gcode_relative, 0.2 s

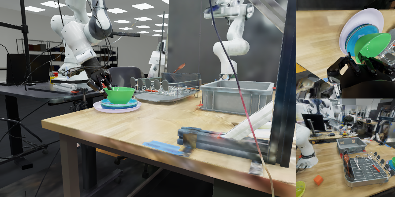R 428 -176 91, 38 29 -88, 3 94 33, 35. Camera 1098 -900 237, -52 84 -18, 85 53 0

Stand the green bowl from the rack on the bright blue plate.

G91 G1 X-7.6 Y-8.3 Z25.8 A0.0 B0.0 C0.0 S33.5
